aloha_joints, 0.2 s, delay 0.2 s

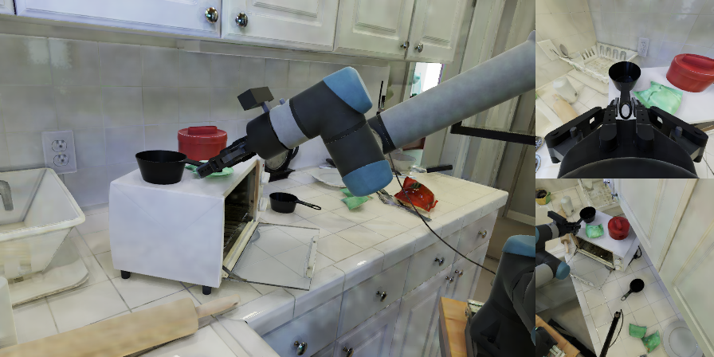R joints -173 -87 121 -180 -91 1, 588 205 245, 82 9 -56, 10 -99 0, 25. Camera 242 752 440, 37 -88 -31, -91 -41 7
[-3.014, -1.520, 2.106, -3.135, -1.589, 0.013, 0.30]

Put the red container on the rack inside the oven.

[-3.015, -1.580, 2.108, -3.079, -1.593, 0.015, 0.46]
